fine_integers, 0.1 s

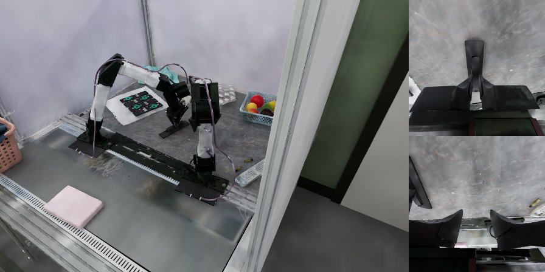R 204 -191 92, 16 -3 -99, -17 -99 0, 69. L 264 -9 41, 29 -12 -95, -36 -93 1, 17. Camera -712 -644 902, 70 33 -64, 43 -90 0
20370,-19128,9237,31048,-2661,2607,6932,26375,-882,4080,29876,-5520,4796,1658

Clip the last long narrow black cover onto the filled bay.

20373,-19122,9255,31062,-2636,2636,7032,26252,-628,3715,29974,-5596,4763,0
